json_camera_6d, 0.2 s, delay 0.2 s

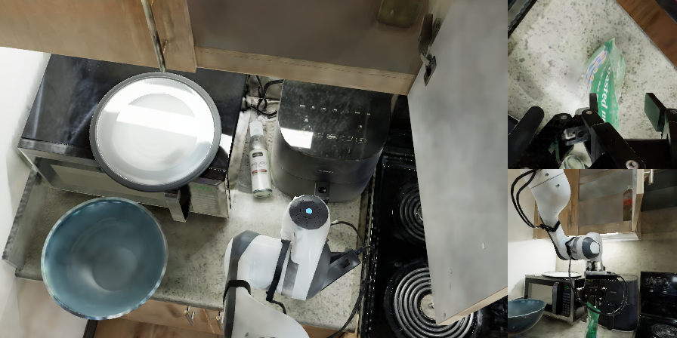R 96 214 1377, 0 41 91, -83 52 -23, 52. Camera 1532, 0 -39 -92
{"arm": {"position": [0.096, 0.214, 1.377], "rotation": [0.563, 0.755, -0.336, -0.826, 0.515, -0.228], "gripper": 0.052}}

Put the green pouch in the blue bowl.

{"arm": {"position": [0.096, 0.208, 1.387], "rotation": [0.561, 0.762, -0.324, -0.828, 0.518, -0.215], "gripper": 0.052}}
